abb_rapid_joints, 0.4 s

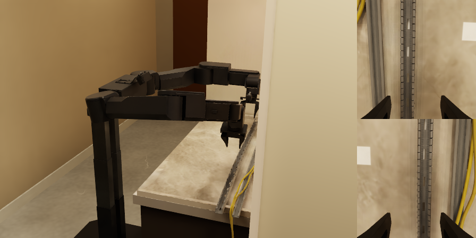R joints -102 19 111 -62 -98 52 62, 638 -61 125, -3 23 -97, 100 5 -2, 49. L joints 92 -46 -94 45 91 -89 -69, 626 355 115, 0 -32 -95, -100 -4 1, 49. Torso joints 83. Base. Camera 945 -1593 805, -32 88 -34, 94 34 0
T_ROB_R: MoveAbsJ [-102.4,19.2,111.1,-62.4,-97.9,52.4,62.5], vmax, fine, tool0;
T_ROB_R: g_MoveTo 49.4;
T_ROB_L: MoveAbsJ [92.2,-46.1,-94.1,45.0,90.7,-89.1,-69.3], vmax, fine, tool0;
T_ROB_L: g_MoveTo 49.4;
Set_torso [82.9];
Set_base [0.0,0.0,0.0];

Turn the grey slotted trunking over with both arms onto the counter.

T_ROB_R: MoveAbsJ [-101.7,18.5,111.0,-60.5,-96.1,52.7,61.6], vmax, fine, tool0;
T_ROB_R: g_MoveTo 50.4;
T_ROB_L: MoveAbsJ [92.1,-44.9,-93.8,42.8,68.3,-89.2,-46.4], vmax, fine, tool0;
T_ROB_L: g_MoveTo 50.0;
Set_torso [86.0];
Set_base [-0.1,0.0,0.0];
